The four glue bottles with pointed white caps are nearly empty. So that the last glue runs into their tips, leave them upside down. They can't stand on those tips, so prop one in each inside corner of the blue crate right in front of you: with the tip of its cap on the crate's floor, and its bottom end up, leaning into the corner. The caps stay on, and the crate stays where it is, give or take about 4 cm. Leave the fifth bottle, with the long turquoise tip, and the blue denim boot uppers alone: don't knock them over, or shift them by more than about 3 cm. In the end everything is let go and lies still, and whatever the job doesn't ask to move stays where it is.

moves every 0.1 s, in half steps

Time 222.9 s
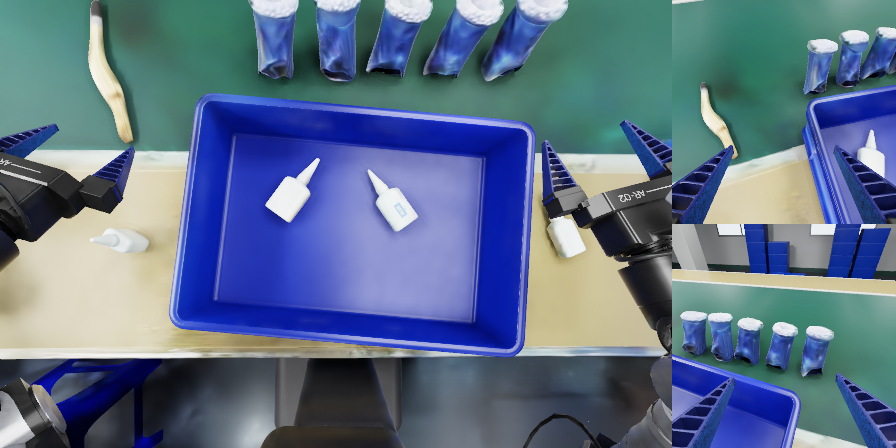C586 R581598286476526593597498526104e600609164 L423602285522559578596500472104e395603187

R515520485494498498470 L524514496498504500486
R530540472488498497470 L548530493496508502486
R546550467486500495483 L561538490494510502492
R544552465486498495500 L559538490494510502500
R546552465486498495500 L561536490494512502500
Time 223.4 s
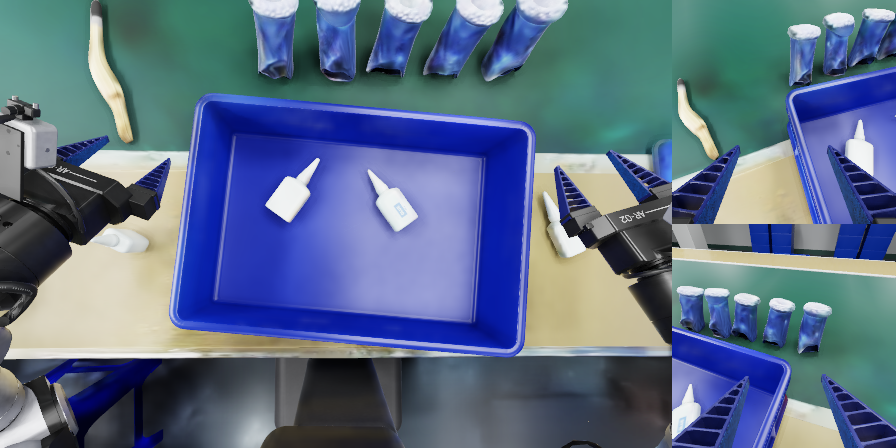C586 R588609279474537589596498529075e602605157 L435610283526562574594501465090e397606188

R532534476492500497500 L542522493496508500500
R532534476490500497500 L542524493496506500500
R536544467488496497500 L551532490496508502500
R544552463486498497500 L563538488494512502500
R532536476490500499500 L542524493496508502500
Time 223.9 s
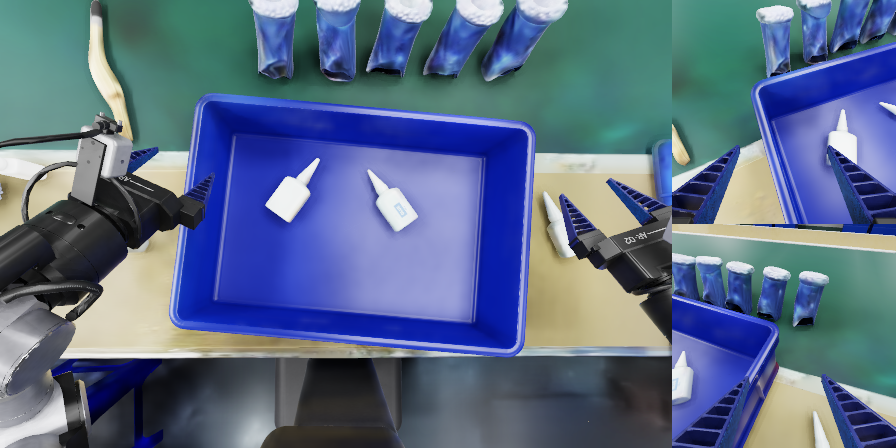C586 R596619272473546585595498531075e603602151 L447618281530566569591501459090e401608189

R530534476490498497500 L541524491498508502500
R536544469488498495500 L551532488496508502500
R544552463486498495500 L561538486494510500500
R528534474490498497500 L541524491496506500500
R530534476490500497500 L537528487496506500500
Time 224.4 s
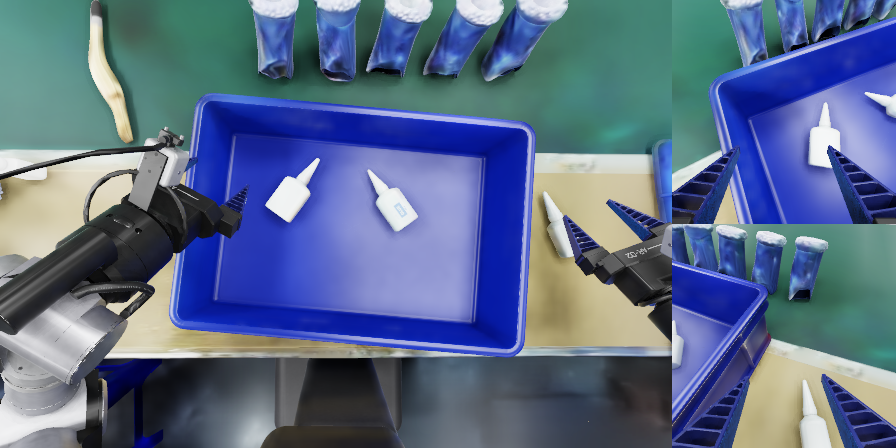C586 R604629265473555579594498534075e604599149 L458625278534568565588501453090e405611190

R536542469488498497500 L545538483496508502500e512510497
R544552463486498497500 L553544478496510502500
R530534474490500497500 L537530485496506500500
R528534474490500497500 L533534482496506500500
R534544468488496497500 L535546480496506502500
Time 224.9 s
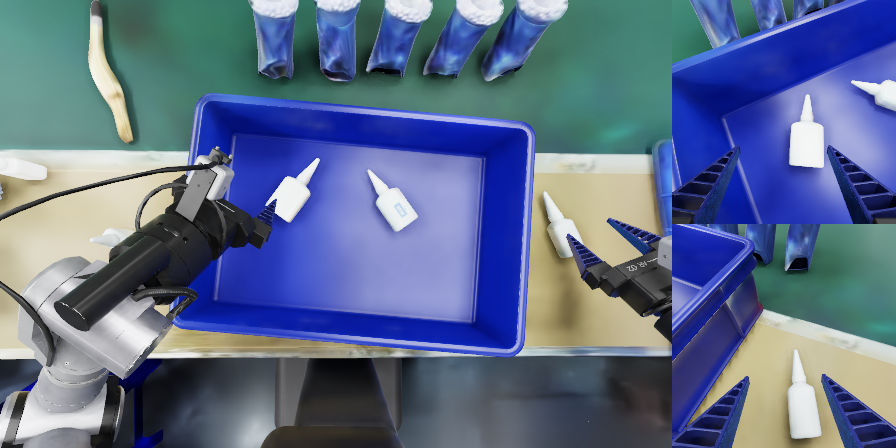C586 R612640257473563572593498537075e605597147 L468635274536571561585501448090e408614189

R540550463486498497500 L538554473494508502500
R528536474488500499500 L527536482496506500500
R521530479490498499500 L513534485496504500500
R519528481492496497500 L505536488
R519526483494498498500 L503536488498504500500
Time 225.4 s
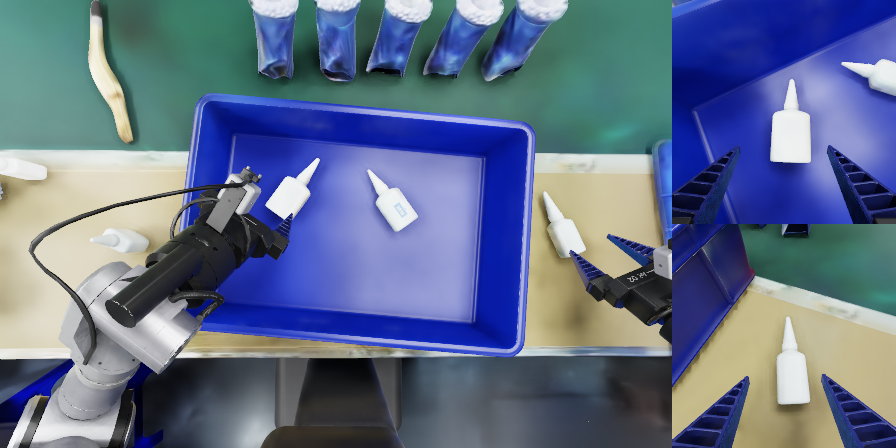C586 R619648251473570566592499538075e607595148 L473644270538573557583501444090e410616184

R515522485494500498500 L503528490498504500500
R511518487 L499522492
R509514489496498500500 L501518492498502502500
R507512489 L502516494
R506510494496500498500 L502512496
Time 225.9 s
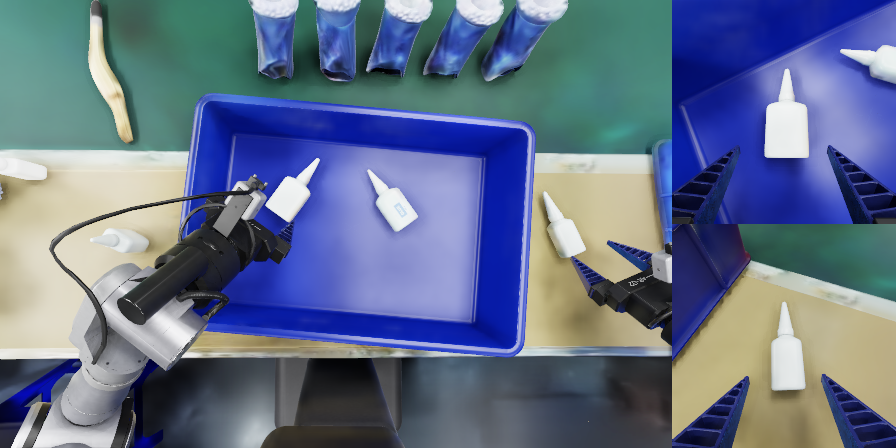C586 R622652248474573563592500539075e607595148 L473649268539574556582501442090e410617182

R504508494 L500512496
R504508496 L502512496498502500500
R506510494498498500500 L502512496
R504508494 L502508498
R502502498 L500504498
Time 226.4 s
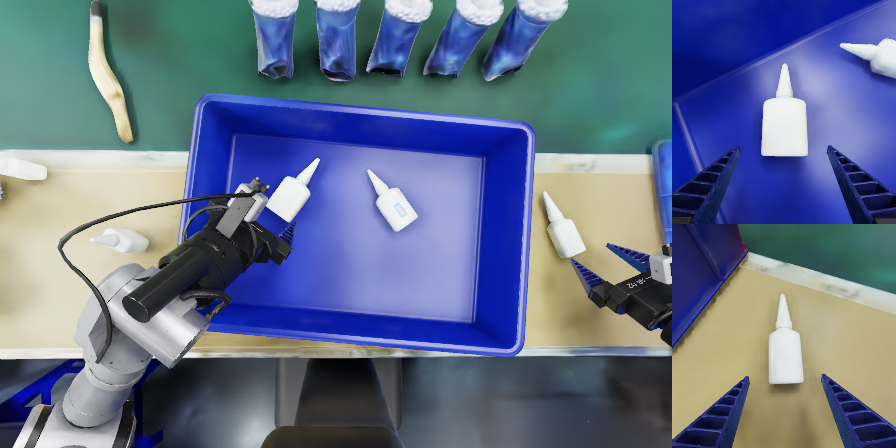C586 R623654247474574562592500539075e608595149 L473651267539574555581500442090e411617181

hold
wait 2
R495518514 L511518511
R490536529 L519534521500502500500
R483548537 L526548528
R479552542500498500500 L529554536
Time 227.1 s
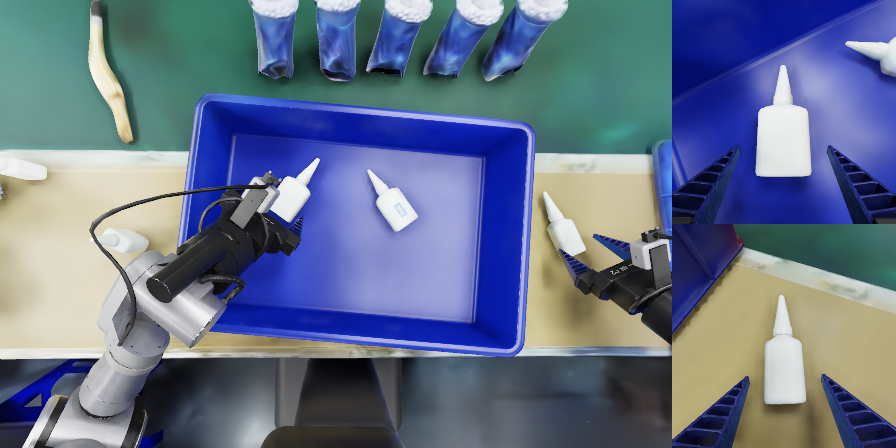C586 R621661253473574562592500540075e607598154 L477659272539574555581500441090e414619183

R482544535 L524546530
R488530525500500500487 L515530519498500500487
R491522519500500500487 L511520515500500500487
R495512510500500502460e505496510 L507510510500502500460
R498504504500500500460e506492502 L502504502500500500460
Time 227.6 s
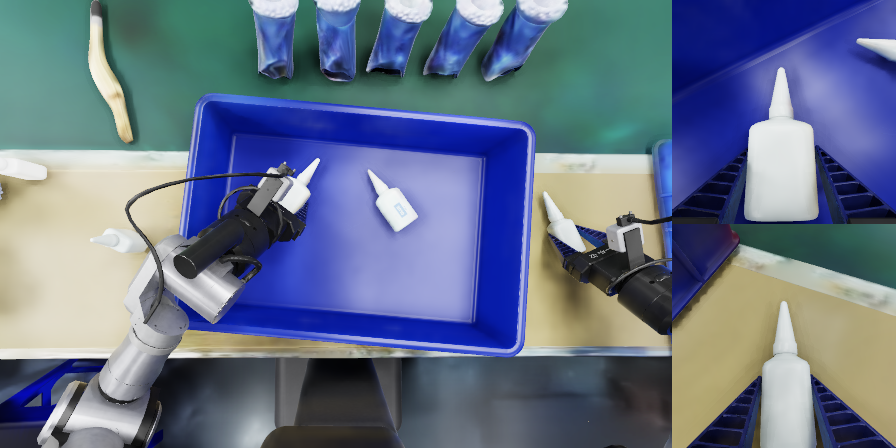C586 R618667258473574562591500541047e607601159 L481665276540574554581500441062e418620186

R502502498498500498460 L500500502500500500460
R500504498498500500460 L502500500500500500460
R500504498500500500460 L500500500500500500460
R500504496500500500460 L500500500500500500460
R496478498498498498490 L498486498
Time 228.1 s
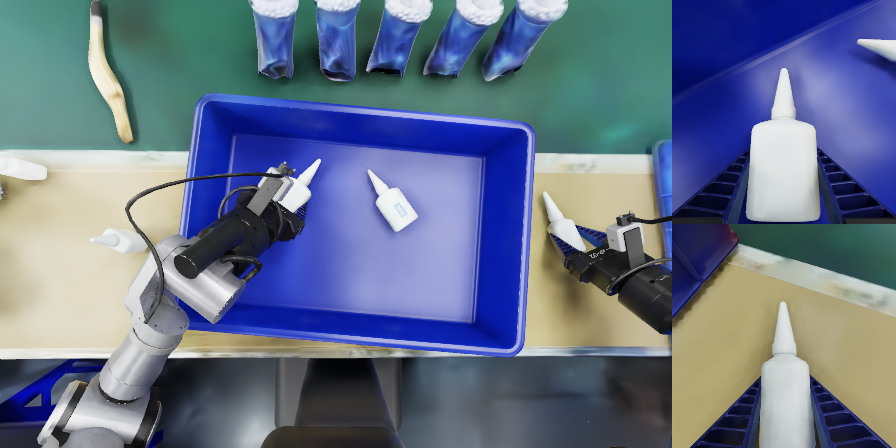C586 R618667258473574561591500541045e608600159 L481665276540574554581500441060e418620187

R494452502498494494490 L498470498498500502490
R491430515499486486490 L493468492494502506490
R487428515497480482490 L491474487491504509490
R485434515499480482490 L489480485491502511490
R485434515499482482490 L489480487491502511490
